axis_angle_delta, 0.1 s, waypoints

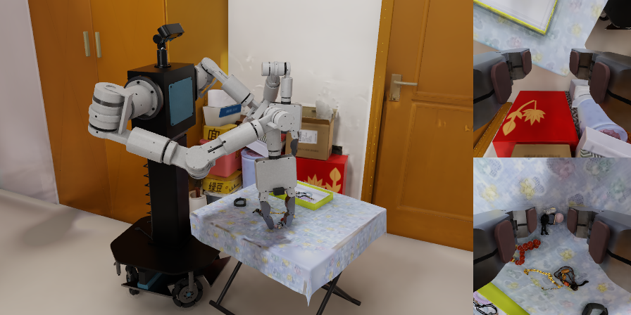R 569 -149 19, 8 1 -100, -87 -48 -7, 58. L 457 340 111, 0 0 -100, -100 2 0, 71. Camera 946 -1676 873, -32 88 -34, 94 34 0

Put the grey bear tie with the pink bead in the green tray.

right position: 0.0 0.0 -0.4; rotation: -0.60 0.80 0.02 0.3; gripper: 5.8
left position: 0.2 -0.2 0.1; rotation: 0.35 -0.32 -0.88 0.3; gripper: 7.1
